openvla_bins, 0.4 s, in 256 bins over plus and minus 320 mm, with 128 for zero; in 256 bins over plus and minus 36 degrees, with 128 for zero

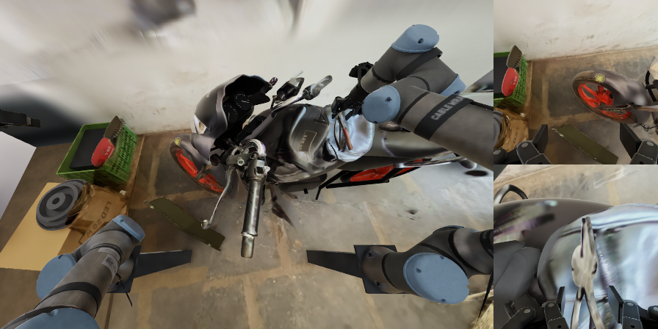R 388 -199 681, -6 32 95, 99 11 2, 56. L -601 -109 441, 0 -7 100, 100 -2 0, 87. Camera 1567, -2 -44 -90

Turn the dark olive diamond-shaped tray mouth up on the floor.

113 142 107 129 117 85 203 124 140 153 119 148 116 203
